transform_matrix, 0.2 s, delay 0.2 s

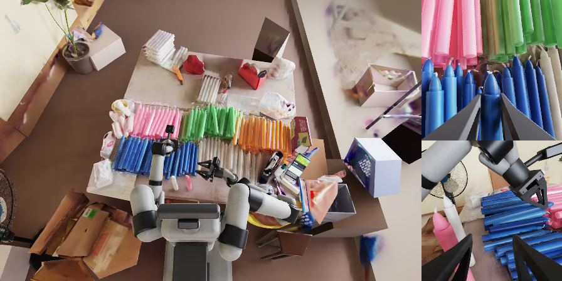R 337 -9 169, 23 97 1, 96 -23 -17, 47. L 505 135 120, 55 -19 -81, -17 -98 11, 22. Camera -158 -49 1376, 48 -2 -88, 0 -100 2
right matrix: 0.162 0.959 0.234 0.337 -0.046 -0.230 0.972 -0.009 0.986 -0.168 0.007 0.169; gripper: 0.047
left matrix: 0.816 -0.167 0.553 0.505 -0.075 -0.980 -0.185 0.135 0.572 0.110 -0.813 0.120; gripper: 0.022

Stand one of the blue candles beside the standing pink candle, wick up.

right matrix: 0.227 0.949 0.219 0.367 -0.193 -0.176 0.965 0.003 0.955 -0.261 0.143 0.179; gripper: 0.048
left matrix: 0.662 -0.379 0.646 0.498 -0.175 -0.917 -0.359 0.108 0.729 0.125 -0.673 0.169; gripper: 0.011
